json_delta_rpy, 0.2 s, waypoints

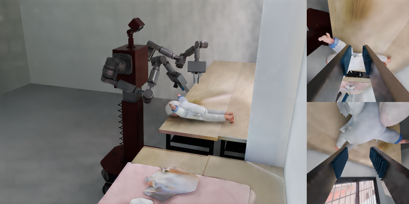R 414 -59 244, 41 46 -79, -74 67 0, 42. L 430 250 218, 6 -25 -97, 98 21 0, 22. Base. Camera 868 -2043 888, -31 89 -34, 94 33 0

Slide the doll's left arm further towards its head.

{"done": true}
